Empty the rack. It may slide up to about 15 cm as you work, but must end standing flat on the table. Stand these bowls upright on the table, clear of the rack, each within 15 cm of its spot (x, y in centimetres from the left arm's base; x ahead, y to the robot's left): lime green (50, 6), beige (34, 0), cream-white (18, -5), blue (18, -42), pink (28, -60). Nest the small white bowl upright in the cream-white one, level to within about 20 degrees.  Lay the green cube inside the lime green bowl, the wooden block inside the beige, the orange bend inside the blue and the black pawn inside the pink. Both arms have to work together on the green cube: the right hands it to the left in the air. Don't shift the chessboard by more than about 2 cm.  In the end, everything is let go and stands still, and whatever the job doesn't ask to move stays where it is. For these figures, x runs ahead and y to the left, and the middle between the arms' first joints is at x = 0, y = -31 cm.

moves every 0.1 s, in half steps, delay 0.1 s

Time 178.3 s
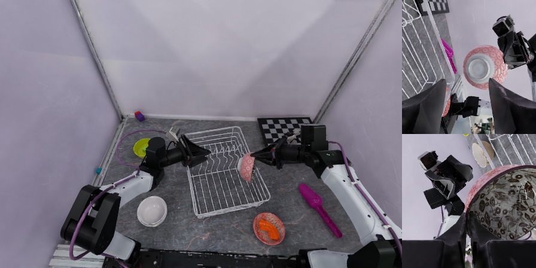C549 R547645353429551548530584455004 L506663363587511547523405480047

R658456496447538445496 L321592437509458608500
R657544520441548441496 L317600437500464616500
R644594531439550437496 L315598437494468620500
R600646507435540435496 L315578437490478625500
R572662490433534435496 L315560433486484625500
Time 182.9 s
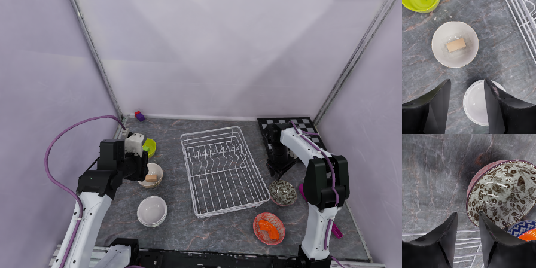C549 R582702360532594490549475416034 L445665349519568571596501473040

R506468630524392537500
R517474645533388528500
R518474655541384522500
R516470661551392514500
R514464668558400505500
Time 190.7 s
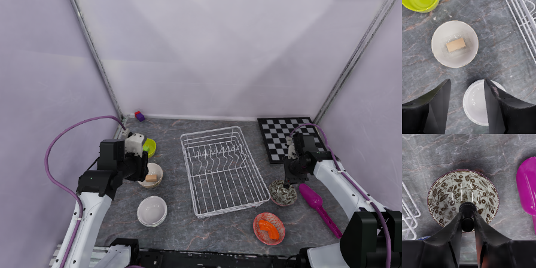C549 R588694348502593536600499497016 L446665349519568571596501473040

R498518492
R498508502506502502490
R496500506508502502490
R496500506508500500490
R496500504508500500490
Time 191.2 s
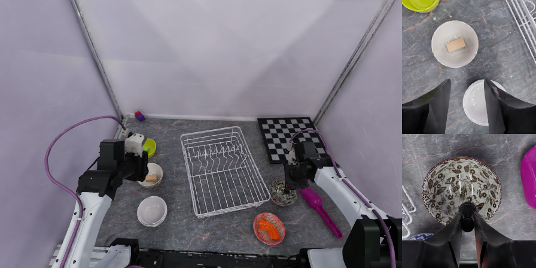C549 R588697343502593536600499497016 L446665349519568571596501473040

R496500504508502500490
R498500504506502502490
R498496504
R498494504
hold
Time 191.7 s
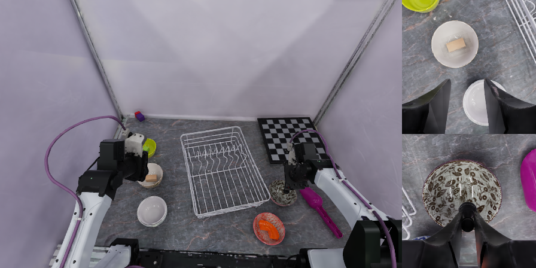C549 R588698344502592538600499497016 L446665349519568571596501473040

hold
hold
hold
R498502510504502500490
R499500524510502500490
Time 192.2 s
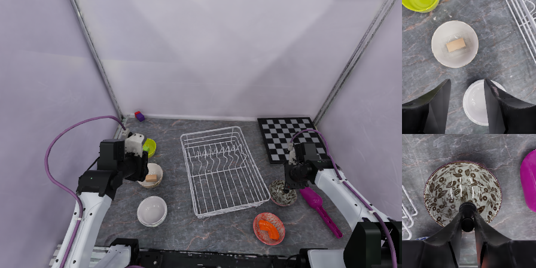C549 R588697344502592539600500496016 L446665349519568571596501473040

R493522528512502499490
R489544531514500499490
R487570513506498500490
R484584501498496498490
R488574497494496498490
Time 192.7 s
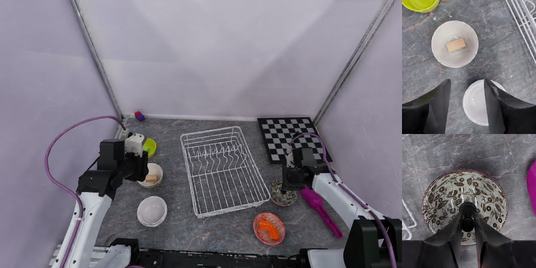C549 R587704346502590543600501495016 L446665349519568571596501473040

R492562492492498498490
R496536498494498498490
R496520500
R497512486490498496514
R498510468482498497512
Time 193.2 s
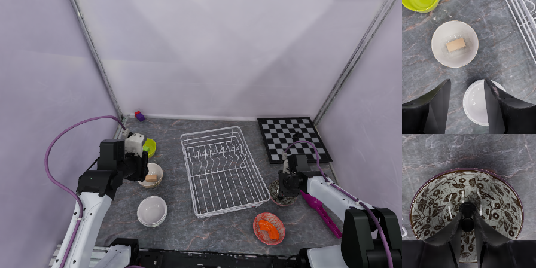C549 R586712344501592539600501495016 L446665349519568571596501473040

R498480460478498497511
R498450458478496497500
R491402484494488500500
R485364511514480503500
R484336509536468506513
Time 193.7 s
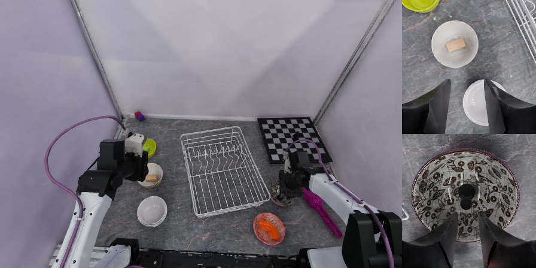C549 R586705341501594535600501495027 L446665349519568571596501473040

R488326495548460508513
R499330476556462503509
R509332474560470499500
R511376479546480496500
R507418488530486495500
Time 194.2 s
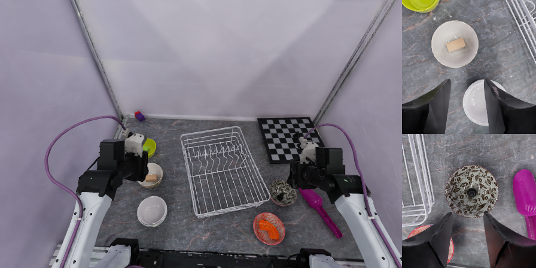C549 R586673340491574566599503511039 L446665349519568571596501473040

R502464496512488495500
R500486502502490496500
R500492504498492496500
R500492504498494496500
R500490506500494496500
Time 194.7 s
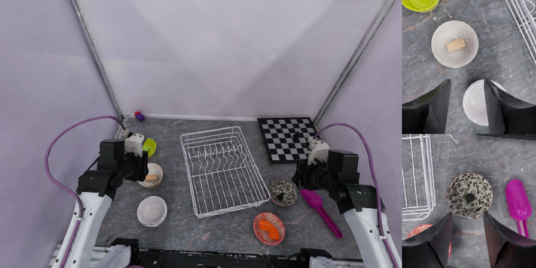C549 R587667339489568572599501515039 L446665349519568571596501473040

R500488506500496496500
R500490506
R500494504
hold
hold
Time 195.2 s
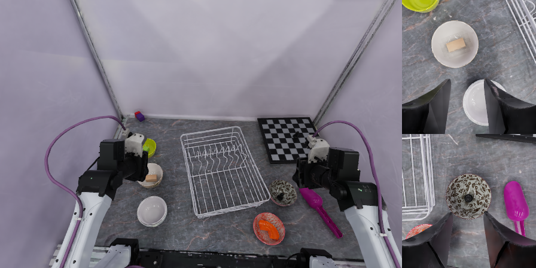C549 R587665339488568572599500516039 L446665349519568571596501473040

hold
hold
hold
hold
hold
